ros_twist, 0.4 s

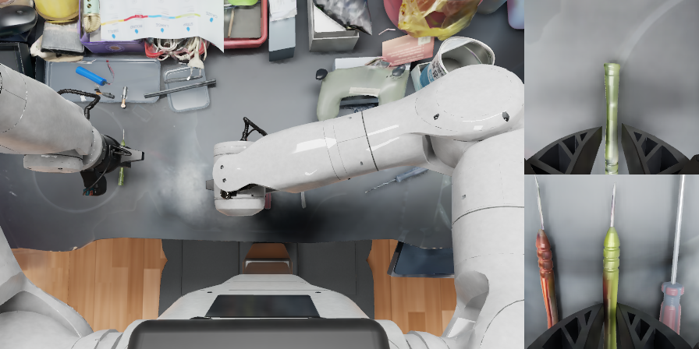R 191 39 14, 0 0 -100, 0 -100 0, 10. L 257 310 15, 0 0 -100, 2 100 0, 25. Camera 142 -6 854, 10 2 -99, 0 -100 -2

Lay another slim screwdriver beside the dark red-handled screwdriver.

right_twist: {linear: {x: -0.002, y: 0.000, z: 0.001}, angular: {x: 0.00, y: 0.00, z: 0.00}}
right_gripper: {position: 0.000}
left_twist: {linear: {x: -0.001, y: -0.001, z: -0.002}, angular: {x: 0.00, y: 0.00, z: -0.01}}
left_gripper: {position: 0.025}
